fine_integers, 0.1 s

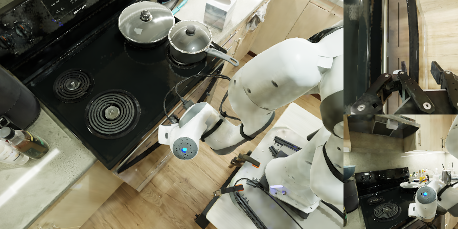R 436 102 -23, 33 -43 -84, -93 1 -37, 46. Camera 243 397 866, 27 -31 -91, -76 -65 0
43570,10245,-2312,19884,-22041,8757,4642

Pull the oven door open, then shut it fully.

44883,8693,-6023,19826,-22079,8564,4679
